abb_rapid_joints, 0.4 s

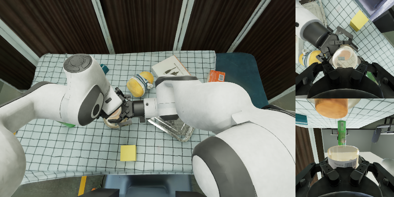R joints 12 31 10 -126 101 98 -24, 428 174 176, -12 99 3, -99 -12 0, 85. L joints -17 -11 5 -146 -1 136 78, 430 159 201, -1 -3 -100, -73 69 -2, 79. Camera 202 -12 847, 40 2 -92, 3 -100 -1
T_ROB_R: MoveAbsJ [11.5,31.4,9.9,-126.2,101.1,98.3,-23.8], vmax, fine, tool0;
T_ROB_R: g_MoveTo 84.9;
T_ROB_L: MoveAbsJ [-16.6,-10.7,5.0,-146.2,-1.4,135.7,78.2], vmax, fine, tool0;
T_ROB_L: g_MoveTo 78.7;

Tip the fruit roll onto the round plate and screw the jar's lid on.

T_ROB_R: MoveAbsJ [11.6,31.4,9.5,-126.5,101.3,100.2,-24.3], vmax, fine, tool0;
T_ROB_R: g_MoveTo 85.0;
T_ROB_L: MoveAbsJ [-16.4,-10.7,5.0,-145.3,-0.9,134.8,78.0], vmax, fine, tool0;
T_ROB_L: g_MoveTo 39.0;
